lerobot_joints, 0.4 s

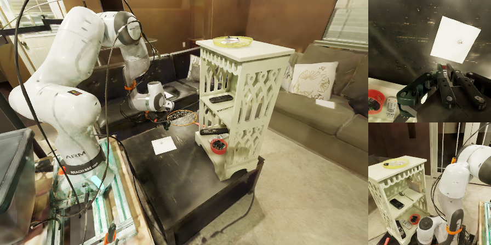R joints 42 47 -6 -123 -11 176 42, 435 328 212, 12 1 -99, -12 99 -1, 15. Camera 117 -530 894, 39 72 -58, 87 -50 -4
{"j1.pos": 42.2, "j2.pos": 47.5, "j3.pos": -5.9, "j4.pos": -123.2, "j5.pos": -10.5, "j6.pos": 175.8, "j7.pos": 42.2, "grip.pos": 17}

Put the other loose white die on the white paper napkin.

{"j1.pos": 43.8, "j2.pos": 62.0, "j3.pos": -4.6, "j4.pos": -109.9, "j5.pos": -9.3, "j6.pos": 176.2, "j7.pos": 45.9, "grip.pos": 0}
